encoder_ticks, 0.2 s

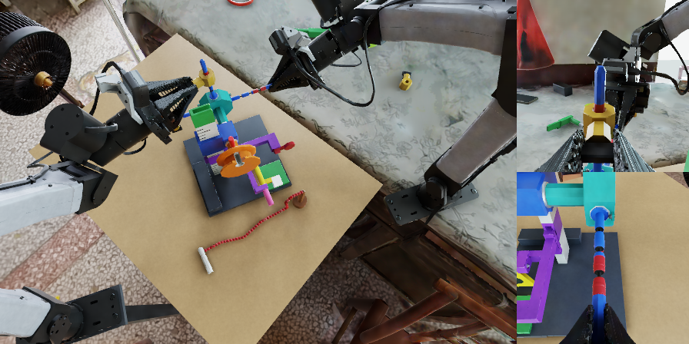R joints 22 96 64 -28 -56 -54, 295 -131 163, -4 87 -49, 100 4 -2, 8. L joints -42 95 41 63 30 -4, 276 32 257, 29 -95 13, -96 -29 1, 21. Camera -83 15 709, 36 -10 -93, -32 -95 -2
2293,3139,2781,1724,1411,1432,8,1569,3129,2512,2763,2393,2001,21

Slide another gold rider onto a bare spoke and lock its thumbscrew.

2292,3139,2781,1722,1412,1434,5,1570,3133,2504,2733,2372,2002,8
